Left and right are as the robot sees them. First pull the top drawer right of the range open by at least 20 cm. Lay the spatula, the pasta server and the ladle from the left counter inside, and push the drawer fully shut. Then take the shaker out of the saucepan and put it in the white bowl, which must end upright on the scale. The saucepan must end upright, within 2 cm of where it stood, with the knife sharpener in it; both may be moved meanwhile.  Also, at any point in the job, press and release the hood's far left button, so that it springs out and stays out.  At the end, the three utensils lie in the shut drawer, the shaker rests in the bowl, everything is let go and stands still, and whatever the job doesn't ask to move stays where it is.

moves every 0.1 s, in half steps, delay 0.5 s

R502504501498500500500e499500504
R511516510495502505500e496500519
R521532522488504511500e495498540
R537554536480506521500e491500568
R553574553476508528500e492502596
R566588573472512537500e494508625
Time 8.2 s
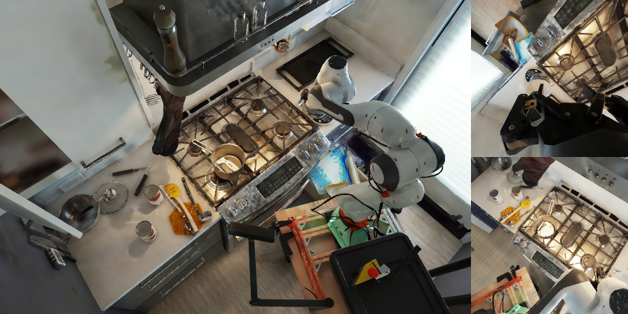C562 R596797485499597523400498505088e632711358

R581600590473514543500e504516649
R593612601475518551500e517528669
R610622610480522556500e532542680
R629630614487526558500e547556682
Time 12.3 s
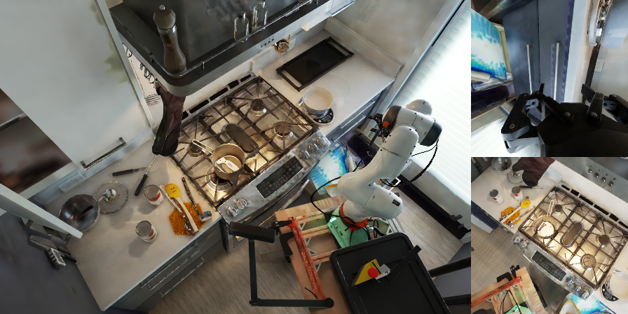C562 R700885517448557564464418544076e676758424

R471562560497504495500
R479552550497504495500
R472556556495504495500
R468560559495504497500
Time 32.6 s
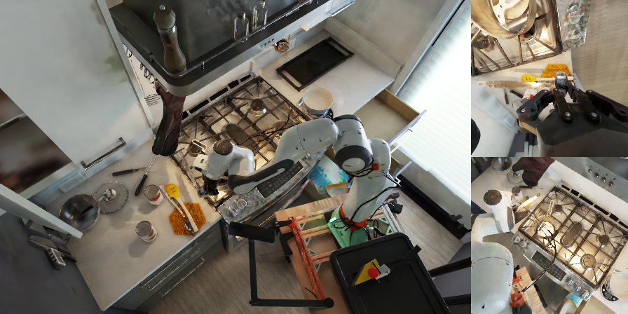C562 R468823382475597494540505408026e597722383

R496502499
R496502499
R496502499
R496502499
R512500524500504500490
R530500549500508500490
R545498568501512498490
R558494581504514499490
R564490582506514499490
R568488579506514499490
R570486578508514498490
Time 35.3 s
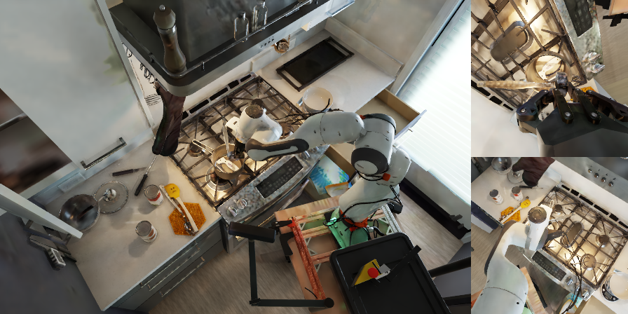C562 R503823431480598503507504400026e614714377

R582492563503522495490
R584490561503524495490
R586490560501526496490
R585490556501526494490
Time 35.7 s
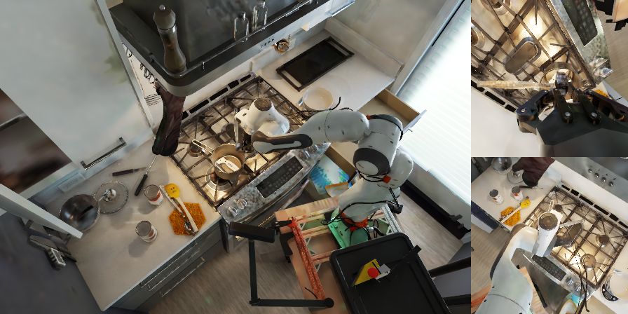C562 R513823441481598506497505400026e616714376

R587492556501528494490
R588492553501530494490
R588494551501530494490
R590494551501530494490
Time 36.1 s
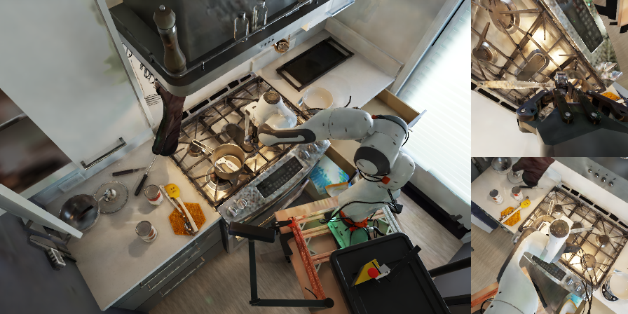C562 R524823452483598508487506401026e618713375

R592494550500532492490
R591494549500532492490
R595496548502532491490
R597498547502530491490
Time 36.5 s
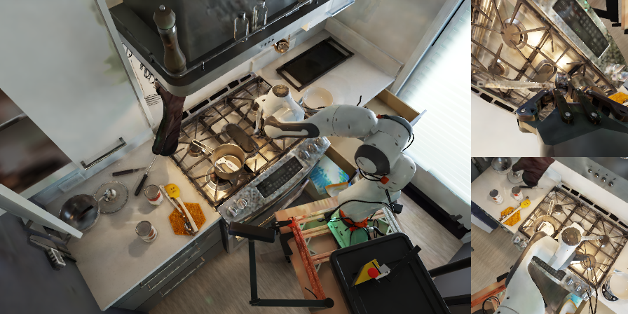C562 R536823461486599509475505403026e620713375

R597498545502530489490
R600500542502530489490
R600502540502528489490
R599504537502528491490
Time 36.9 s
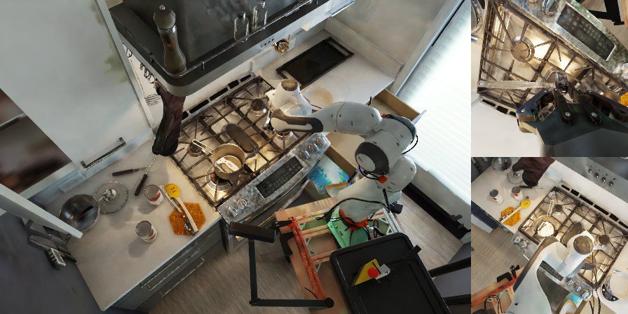C562 R547824469488599509462504408026e622712376

R600506534500526492490
R602508532500524492490
R601508530502524491490
R602510525502522491490
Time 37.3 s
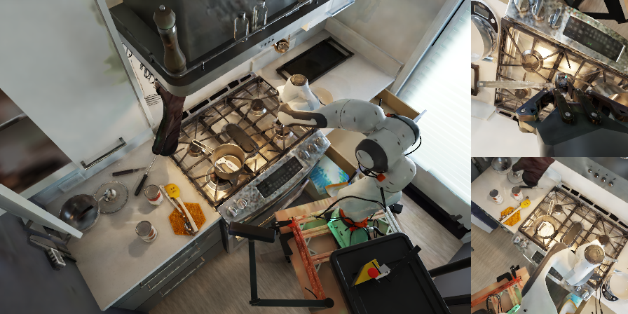C562 R560825476492599510450505413026e623712376

R602512523502522491490
R600514522503520493490
R602516522503518493490
R602518522503516493490
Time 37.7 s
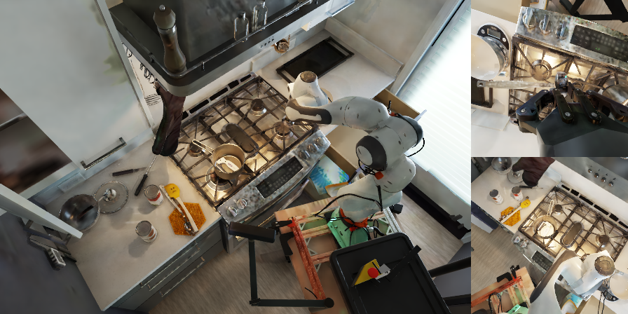C562 R574827481495599509441505419026e625712378

R600518522504514493490
R599522520505512495490
R599526518505510495490
R596528517505508495490
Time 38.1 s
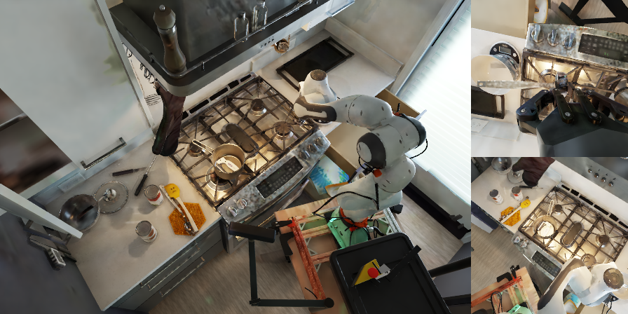C562 R588830484498600508434505425026e627712378

R598530516505506495490
R598532514505504497490
R596534515505504497490
R597538510505502497490
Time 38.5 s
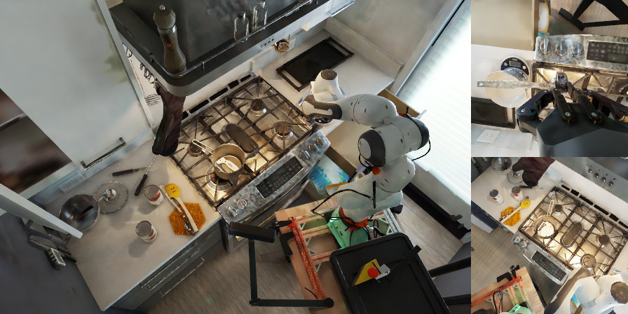C562 R602833486500600507428505431026e628712379

R596540508505502497490
R594538507505502497490
R596540506
R596540504
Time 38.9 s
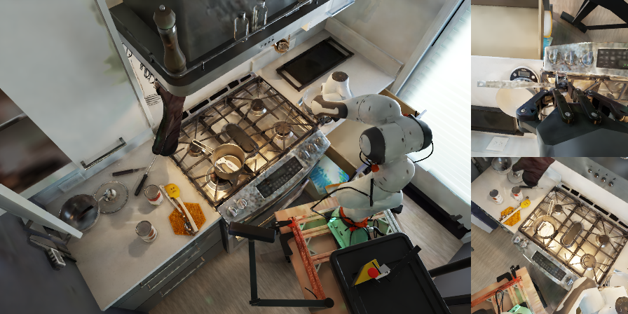C562 R616837487501600507426506433026e630712380

R594540505
R593540503
R593540503503500497490
R591540503
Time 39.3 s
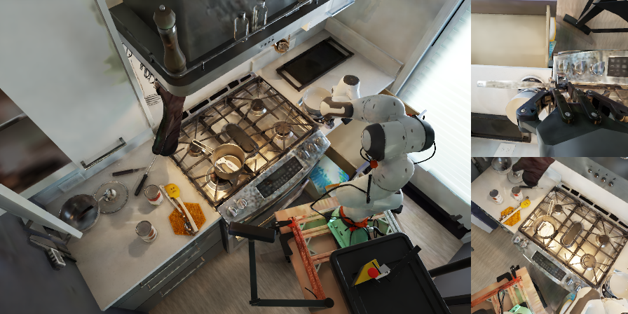C562 R630842486501600508424506435026e633713382

R594540505
R594540505
R592540505504502499490
R592542505
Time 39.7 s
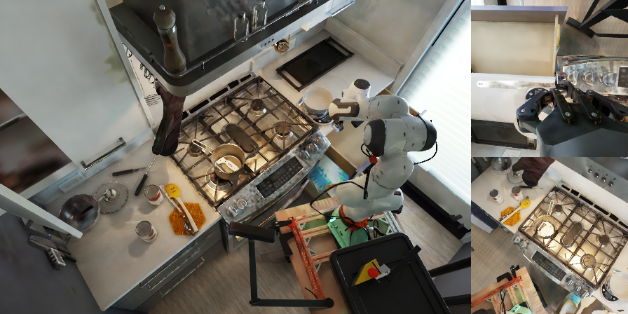C562 R644847485502600508424507435026e635713385

R592544507
R591544510
R591550512
R590554516503502497490
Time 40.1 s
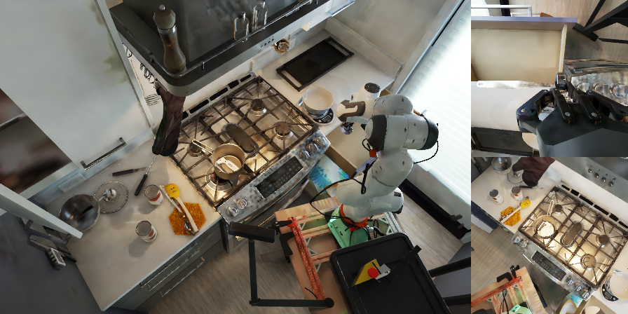C562 R657852484502600508424507436026e638715389

R588558516
R584568517
R580574518
R578578519
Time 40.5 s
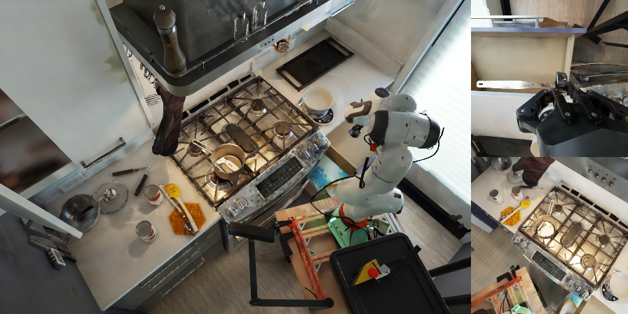C562 R670858482502600508423506436026e642717393

R571584521
R565590522
R559592523
R549598524
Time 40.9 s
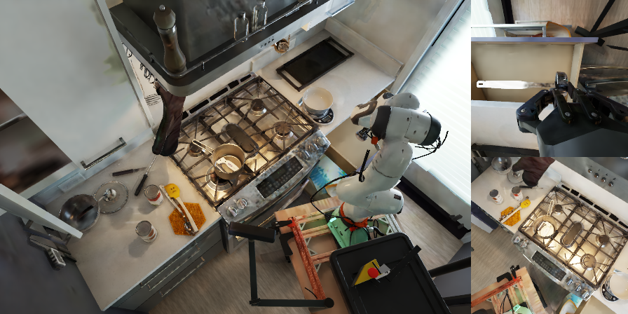C562 R681866481502600508423507437026e647721400

R543604525
R538604524
R531606526
R527608527
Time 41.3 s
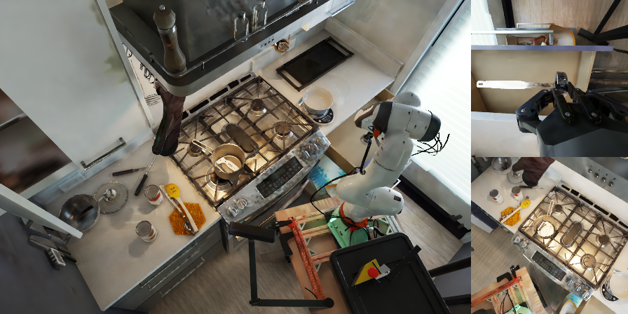C562 R690877480503600507423507437026e653727408

R522608526
R518608525
R514610525
R512590524
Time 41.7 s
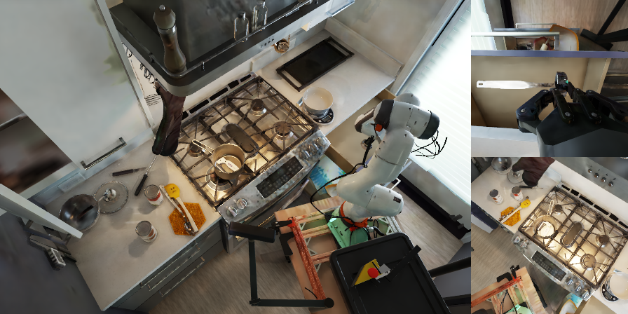C562 R695891480503600507423506437026e659736416

R512572524
R512548524
R511530522
R511516520505500497520
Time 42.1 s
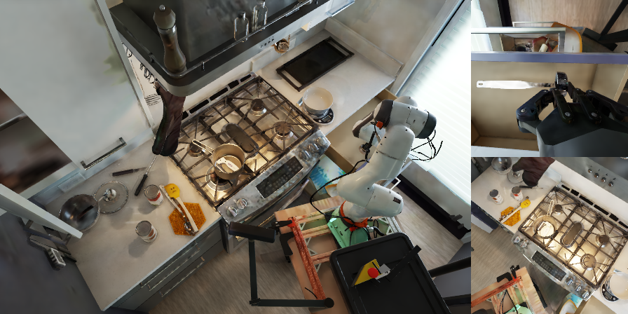C562 R696905480502600507423506437026e664745423

R510510518503500497520
R508464519504502499520
R506422517504504499512
R500382518504512501500
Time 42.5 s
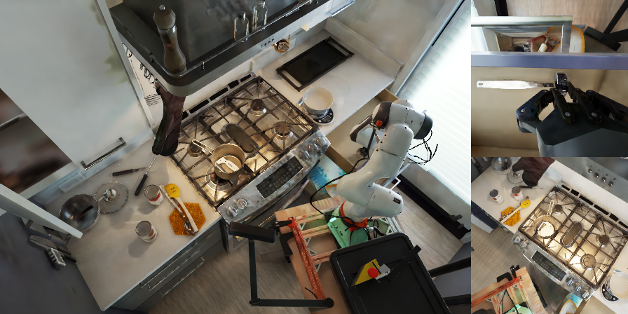C562 R696914481502600507423506437026e666752427

R491352512503520503500
R479338507500530508500
R470334505500538510500
R466338504498544511500
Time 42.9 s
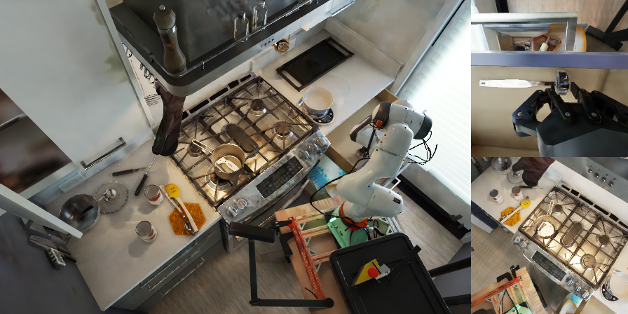C562 R697912483503600508422508437046e666751426

R466342504498548511500
R466346504498550511500
R466350506500550510500
R468352505501550512500
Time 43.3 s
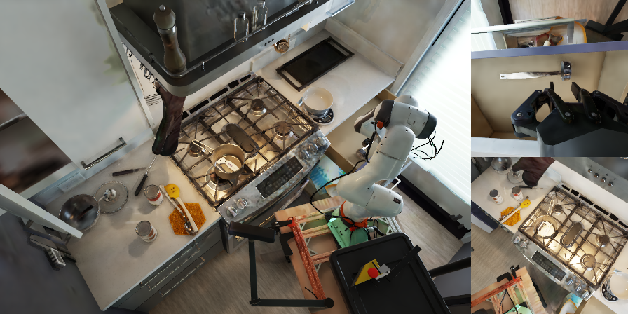C562 R697892488501599511416507447046e661740419

R468352505501550512500
R471354507501552512500
R471352509501552512500
R479394505498538509500
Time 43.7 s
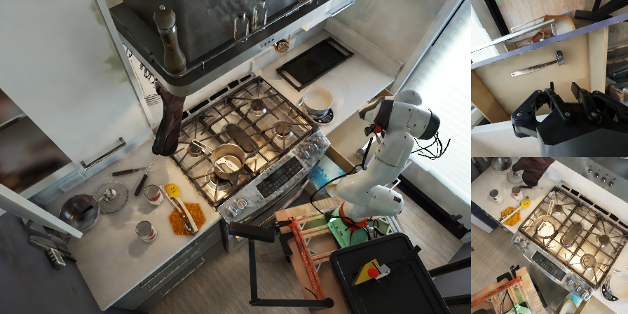C562 R694870492499599512406503467046e654728409

R486436501497524505500
R495476495496512501500
R501498494496508499500
R503504493496504499500
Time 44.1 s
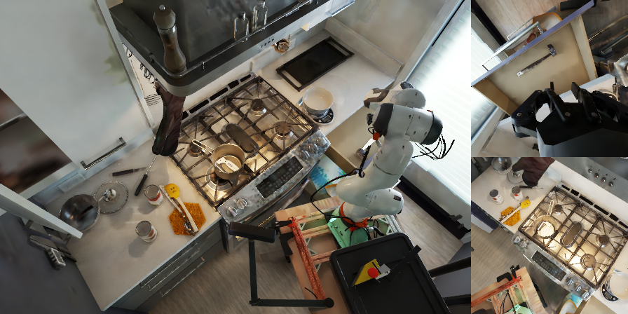C562 R690849495496599514400497491046e648720399

R503504493496504499500
R503504495
R503502497
hold
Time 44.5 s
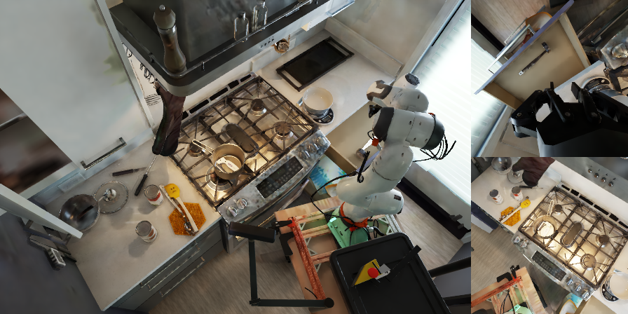C562 R688841496494599516400494499046e646717394

hold
hold
hold
R490500509e499502504
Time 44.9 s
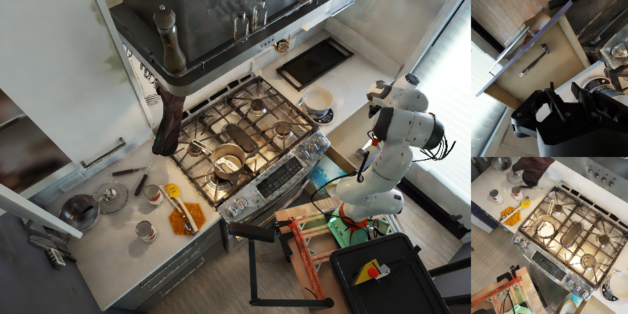C562 R688841495495599514400494501046e646717394

R456500531500496500500e493504512
R401498560500492502500e482506521
R333494592501486504500e468510532
R261492613503482505500e454516541
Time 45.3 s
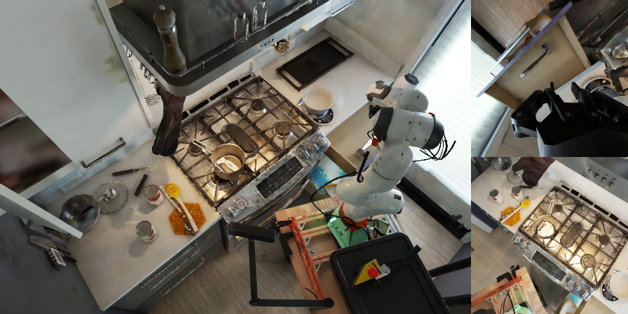C562 R688841495495599514400495501046e645717394

R311494589501486506500e463514535
R269494585501484506500e454516540
R218494576502482508500e442520540
R277494556502486508500e454518533
R201492541500482510500e436522533
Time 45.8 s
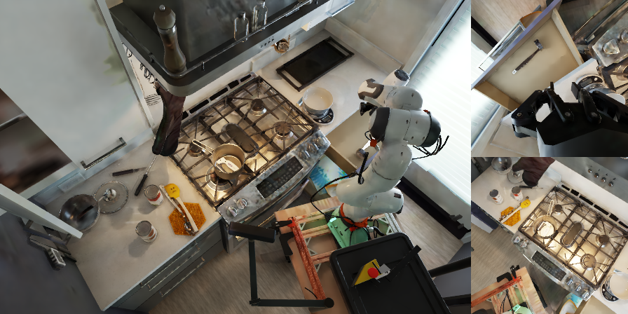C562 R668841504493599514400494495046e641718396

R143490509499478513500e419526531
R220492504498482511500e436522525
R157490463495480514500e419526521
R278494472496486509500e446520517
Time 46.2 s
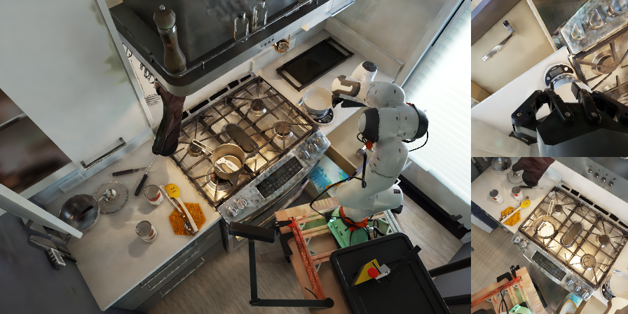C562 R629840515488598514401490486046e633720400

R208488426494482512500e426524509
R294492445496488509500e447520508
R210486383491482512500e424524499
R290490411492488510500e445520501
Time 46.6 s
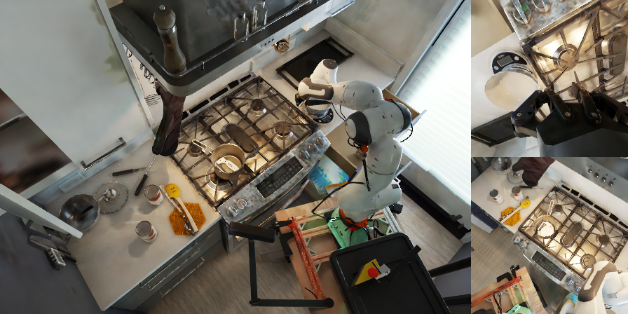C562 R580838513482598512404485476046e622722403

R224484347489482513500e424524489
R306488389492488510500e445520494
R253482319489484513500e428524480
R326486370490490509500e448520488
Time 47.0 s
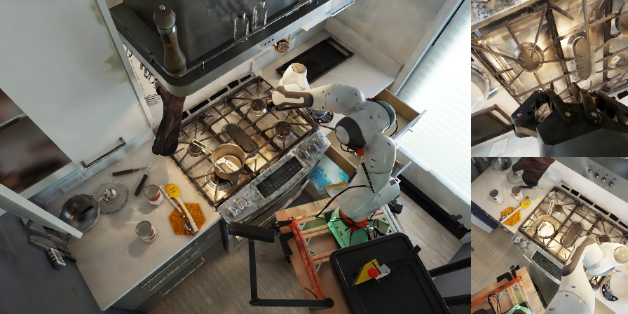C562 R542837501476597508407480468046e612725402

R283480302486486511500e432524475
R348486359490490509500e451520485
R319482296486486509500e440524471
R312478250481484508500e433526460
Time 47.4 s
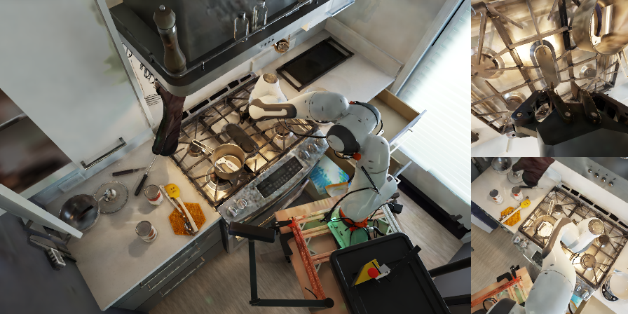C562 R507835478471596501411474462046e603727400

R356480306485488508500e448522471
R364478285483488506500e449522465
R388478302485490506500e453522468
R404480317484490504500e458520469
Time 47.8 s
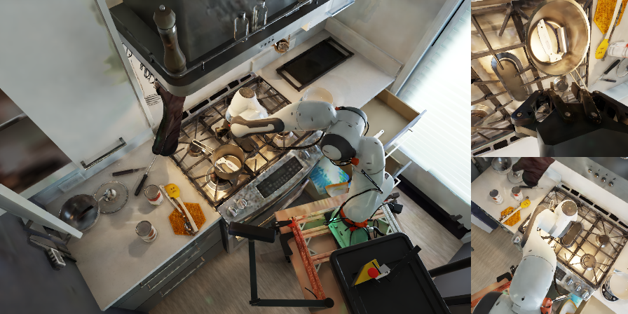C562 R480833450468595494415469457046e594729394

R428484359488492503500e468518477
R455490422492496502500e479514490
R476494475494498501500
R487496505
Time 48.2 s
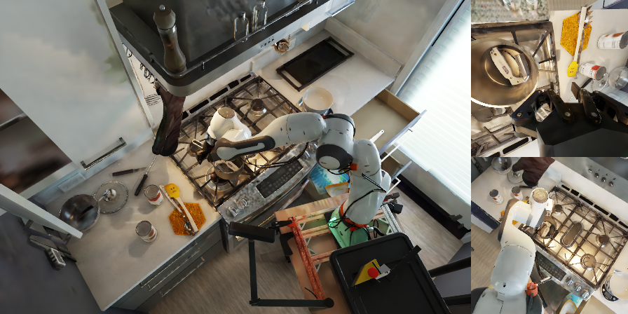C562 R459830415466593485420463453046e587731388

R490496511
R491494506
R490494502
R491494498
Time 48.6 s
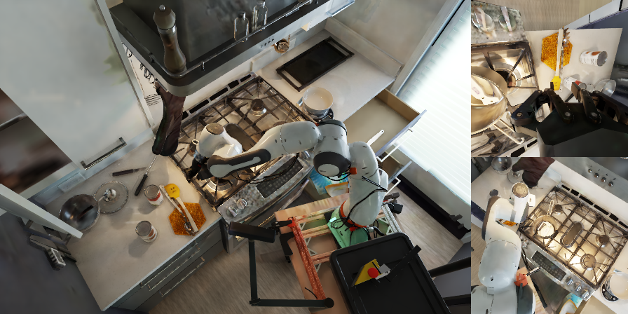C562 R451829397466592480422461452046e584732384

R493496497
R497498497
hold
hold
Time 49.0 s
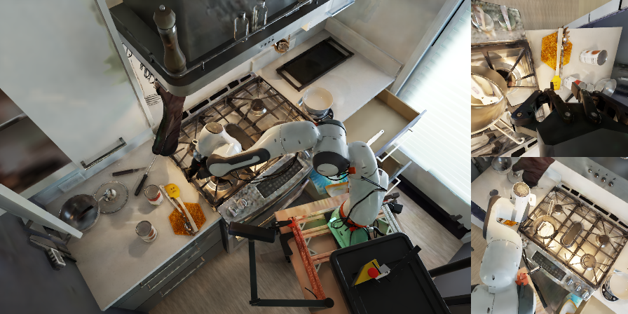C562 R450829398466592480421461453046e583733385

hold
hold
R490528494500500502482
R480554486500500500482
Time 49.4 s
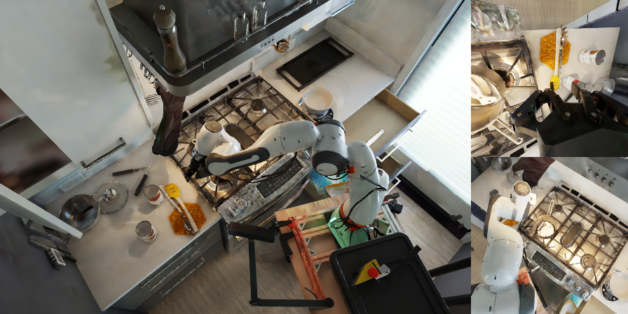C562 R449828398466592479421460453046e583733386

R476560485500500502485
R465574483501502504495
R457580483503502505500
R460568487503502505500
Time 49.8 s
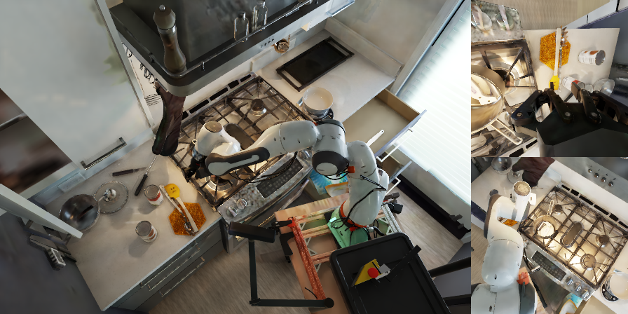C562 R449828398466592479422460452042e582734386

R456570486505502505500
R456566488505502505500
R457562490505504505500
R464546496505504505500
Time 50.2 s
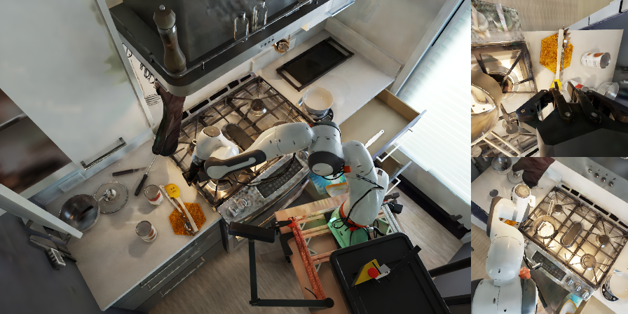C562 R448838395467592477421460453027e579738387

R467540499505506505500
R469534501505506505500
R471530501507506504500
R473528500507506503500
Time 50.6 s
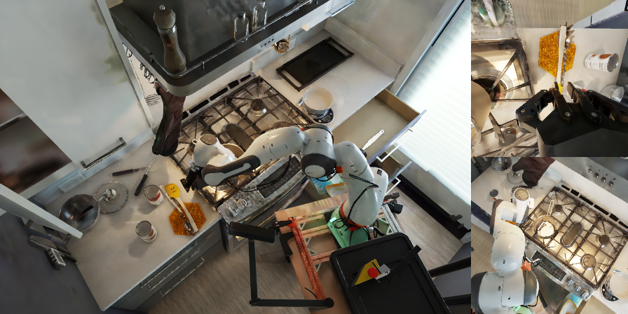C562 R444848392468592476422460452027e574744388

R475524500507506503500
R478522501505506503500
R478520501505506505500
R480520503505506505500
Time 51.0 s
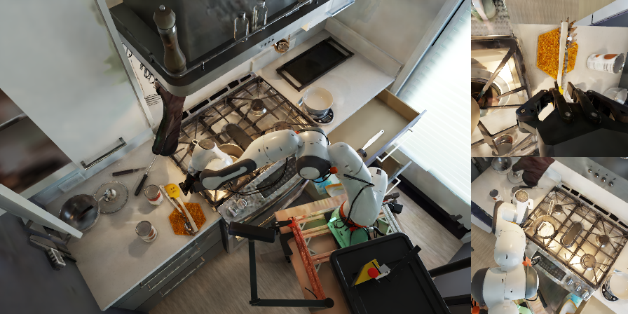C562 R442854390467591476422459452027e571748388

R480520501507506504500
R482514502507504504500
R482508502507504503500
R484504504507506503500
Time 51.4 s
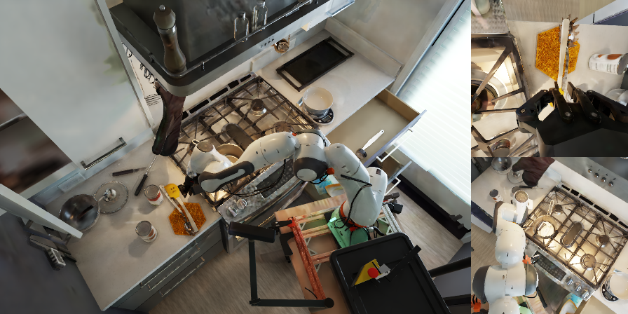C562 R440857390468591476422460452027e569751388

R487502505505506503500
R489502505505506503500
R491502504505506503500
R491502504505504503500
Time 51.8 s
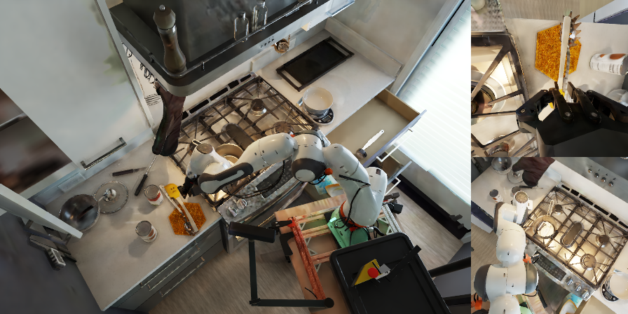C562 R439860389467591476422459452027e568753388

R494502501
hold
hold
hold
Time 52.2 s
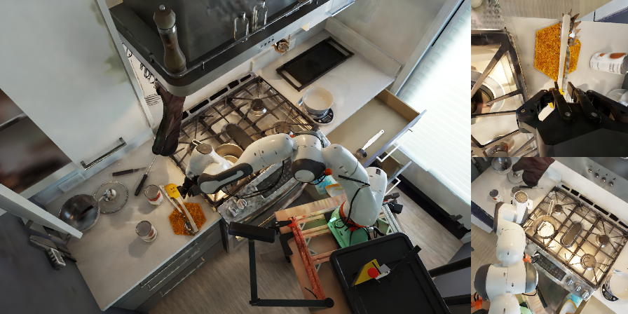C562 R438859390467591477422459452027e567753387

hold
hold
hold
hold
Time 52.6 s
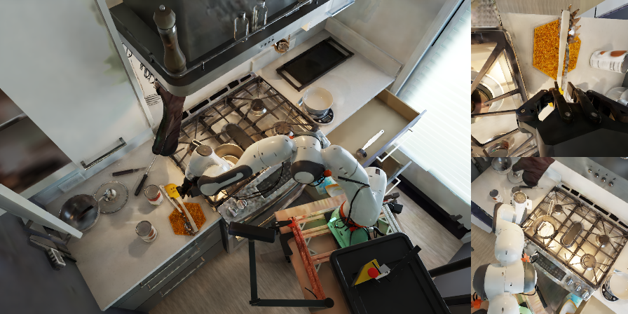C562 R437860390465591479422459452027e567753386

R490526492
R480554486
R476562483
R467576481
R461582482
R462568486
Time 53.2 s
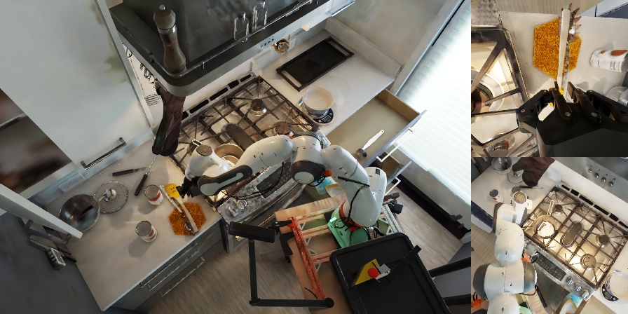C562 R438860390465591479422460452027e566755386

R465554490
R470530497
R478512501
R484504502
